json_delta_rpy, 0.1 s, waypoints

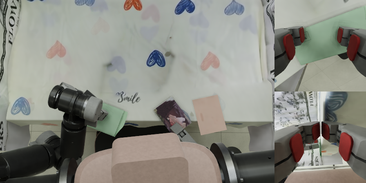R 162 -132 14, 84 54 -7, -6 -3 -100, 12. L 269 165 22, 9 -9 -99, -75 -67 -1, 90. Camera 81 16 1173, 19 -2 -98, -11 -99 0

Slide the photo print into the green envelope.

{"right": {"position": {"x": 0.0, "y": 0.0, "z": 9.6}, "rotation": {"roll": 0.1, "pitch": 0.1, "yaw": -0.1}}, "left": {"position": {"x": -0.1, "y": -0.1, "z": 0.0}}}
